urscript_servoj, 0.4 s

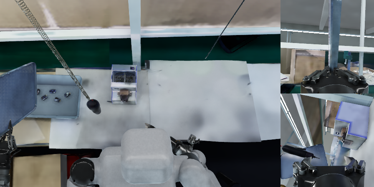R joints 58 -58 -148 128 79 -20 -47, 209 -49 120, 56 81 18, 30 0 -95, 87. L joints 147 -73 -112 -118 -92 -6 54, 206 521 352, 98 -13 11, -14 -99 6, 8. Camera -7 -13 1654, 24 -1 -97, -2 -100 0
servoj([1.0077, -1.0073, -2.5786, 2.2293, 1.3771, -0.3536, -0.8193]) # right
rq_move(2) # right
servoj([2.5637, -1.2698, -1.9508, -2.0563, -1.5991, -0.0984, 0.9345]) # left
rq_move(233) # left

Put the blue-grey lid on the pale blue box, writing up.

rq_move(0) # right
servoj([2.5602, -1.2816, -1.9789, -2.1388, -1.3732, -0.2447, 0.7444]) # left
rq_move(255) # left
